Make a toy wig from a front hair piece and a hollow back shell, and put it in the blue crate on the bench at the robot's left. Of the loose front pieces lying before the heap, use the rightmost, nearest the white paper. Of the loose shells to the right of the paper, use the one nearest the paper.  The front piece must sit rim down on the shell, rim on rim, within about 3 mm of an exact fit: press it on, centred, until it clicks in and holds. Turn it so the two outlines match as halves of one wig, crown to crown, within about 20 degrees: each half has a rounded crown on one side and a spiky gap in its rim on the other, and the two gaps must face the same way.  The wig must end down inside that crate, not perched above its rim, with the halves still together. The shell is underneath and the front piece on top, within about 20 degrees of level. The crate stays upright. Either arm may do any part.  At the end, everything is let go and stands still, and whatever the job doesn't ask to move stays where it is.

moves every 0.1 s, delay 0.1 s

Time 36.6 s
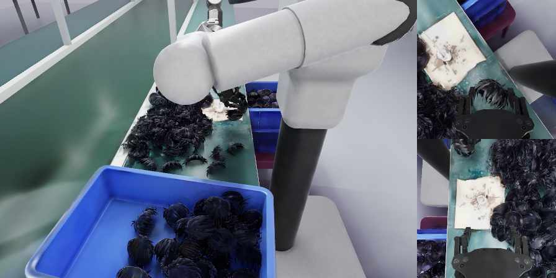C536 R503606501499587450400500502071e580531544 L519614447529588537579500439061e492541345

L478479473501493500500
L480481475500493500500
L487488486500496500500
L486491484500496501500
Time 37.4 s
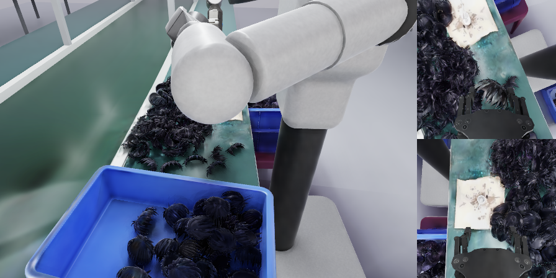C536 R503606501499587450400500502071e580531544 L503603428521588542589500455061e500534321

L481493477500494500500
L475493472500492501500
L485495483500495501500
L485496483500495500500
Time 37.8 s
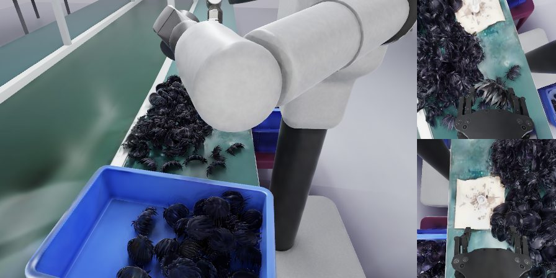C536 R503606501499587450400500502071e580531544 L495601420518588544593500462061e505531314

L481495477501494500500
L475495472501492501500
L484497482500495501500
L484497482500496500500
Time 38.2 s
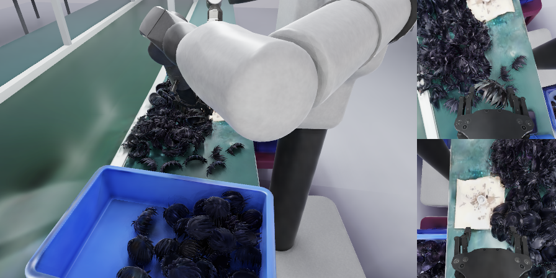C536 R503606501499587450400500502071e580531544 L488599411514588545595500470061e511530308

L480496477500494500500
L474496471500492500500e516502487
L485497482500496500500e510504492
L485498483500495500500
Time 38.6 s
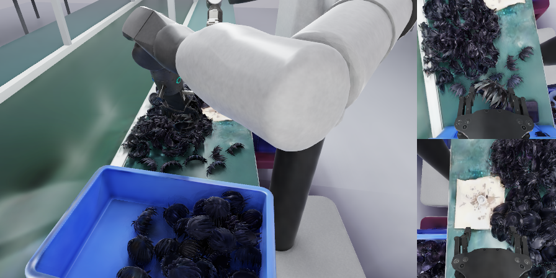C536 R503606501499587450400500502071e580531544 L481598402511588546597500477061e515529304

L482498476500493500500
L476497470500492501500
L485497482500495501500
L485497482500495500500
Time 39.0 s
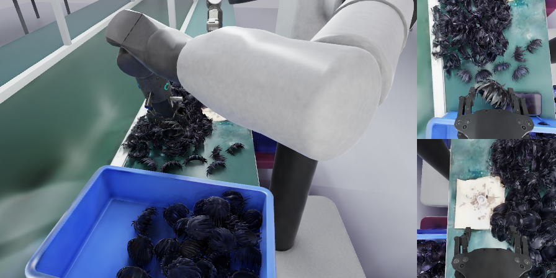C536 R503606501499587450400500502071e580531544 L474597393507588547599500486061e520529300

L481497475500493500500
L476497469500492501500
L486498481500495500500
L486499481500495500500
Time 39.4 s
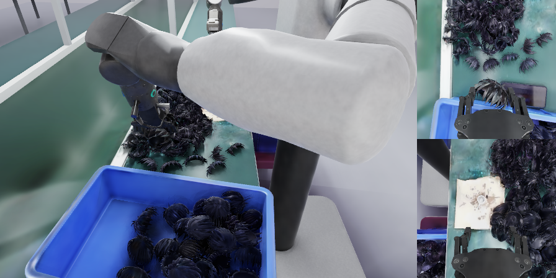C536 R503606501499587450400500502071e580531544 L466597383503588547600500495061e523528298

L483498475500493500500
L479498468500491501500
L486498480500495501500
L487499480500495500500
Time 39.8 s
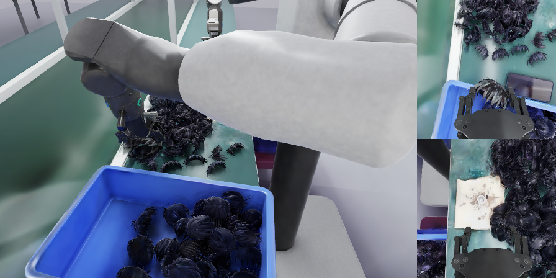C536 R503606501499587450400500502071e580531544 L460596374499588547600500503061e526528296

L485499474501493500500
L481500467500490500500
L489500479500494500500
L490501479500495500500
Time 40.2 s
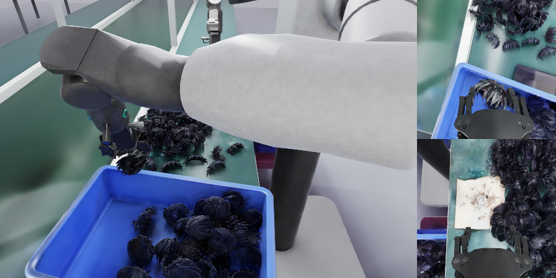C536 R503606501499587450400500502071e580531544 L454596364494588547599500513061e528527295

L486502473500493500500
L483503467500490500500
L485509469500491500500
L485514469500492500500
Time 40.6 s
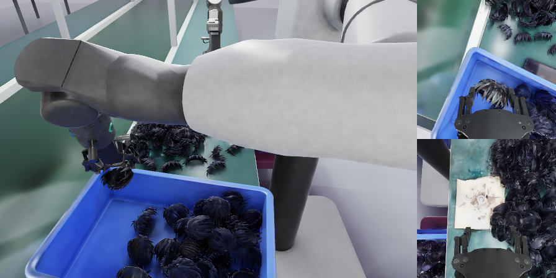C536 R503606501499587450400500502071e580531544 L448597354489588546597500523061e530528294

L489514476500494500500
L493523483500495500500
L496531488500496500500
L500524493
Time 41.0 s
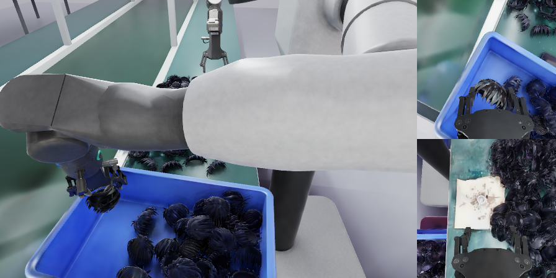C536 R503606501499587450400500502071e580531544 L444605345484588545595501532061e530529295

L501521498
L500522501
L502524500
L502514500
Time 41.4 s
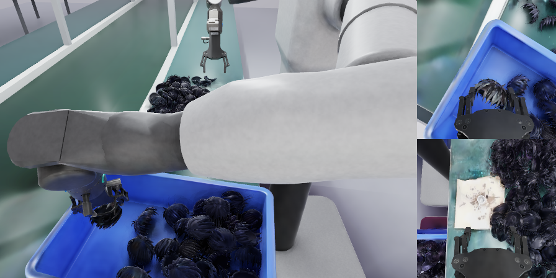C536 R503606501499587450400500502071e580531544 L443614344484588545594501533061e529531295

L501511500
L500511501
L501512501
L501510500
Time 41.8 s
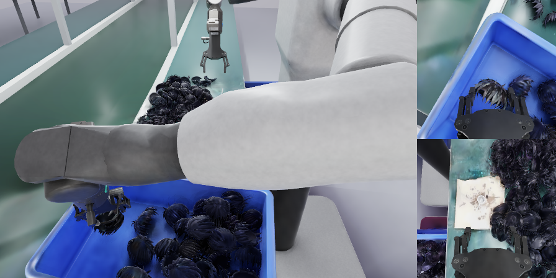C536 R503606501499587450400500502071e580531544 L443618344484588545594501533061e528533296

L501509500
L501508500
L501508501
L501508501
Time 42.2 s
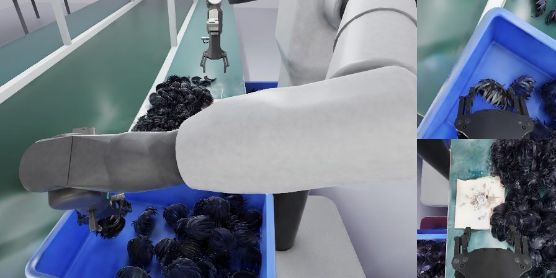C536 R503606501499587450400500502071e580531544 L443621343484588545594500533061e527534296

L501506500
L501503500
hold
hold
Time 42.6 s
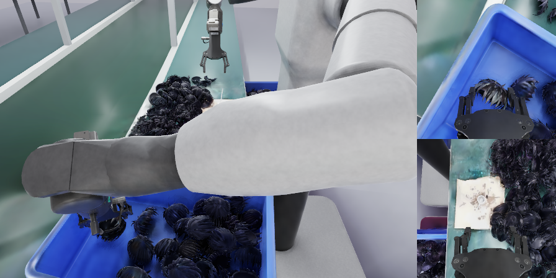C536 R503606501499587450400500502071e580531544 L443623343484588545594500533061e526534297

hold
L501504501
L501506501
L501505500
L500505500
L500506500
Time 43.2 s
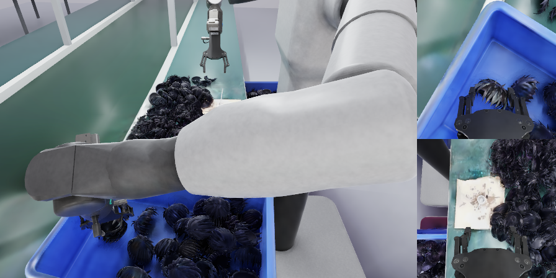C536 R503606501499587450400500502071e580531544 L444625344484588545595500533061e526535297

L500505500
L500505499
L500505500
L501505500
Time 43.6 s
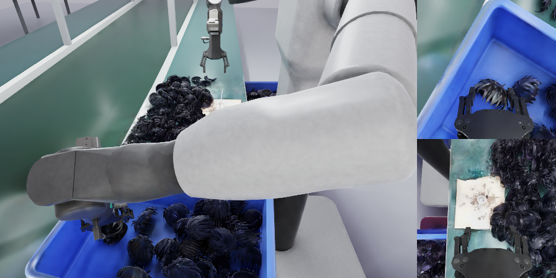C536 R503606501499587450400500502071e580531544 L444627344484588545595500533061e526535297

L500504500
L500504500
L500504500
L500504500
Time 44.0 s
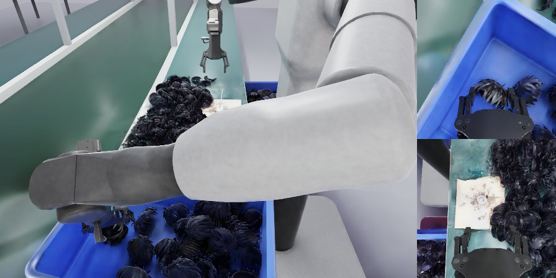C536 R503606501499587450400500502071e580531544 L444628344484588545594500533061e525536298

L500500500
hold
L500499500
hold
